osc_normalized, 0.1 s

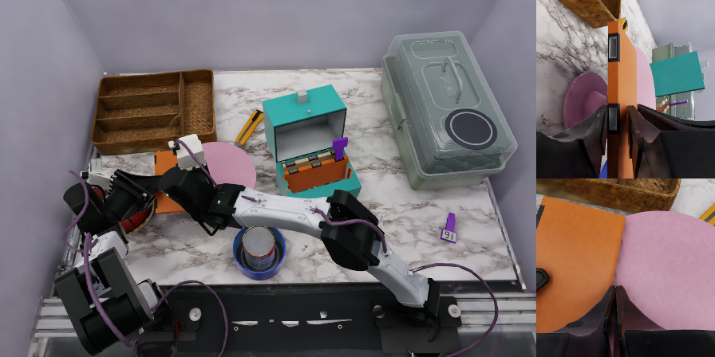R 310 226 131, 85 31 -42, 34 -94 0, 0. L 298 310 130, 89 -40 -23, 6 -41 91, 17. Camera -156 38 956, 48 0 -88, -1 -100 -1

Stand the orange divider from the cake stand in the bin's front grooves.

[0.000, 0.000, 0.000, 0.000, 0.000, 0.000, 1.00, -0.004, -0.008, 0.026, 0.014, -0.003, -0.003, 1.00]
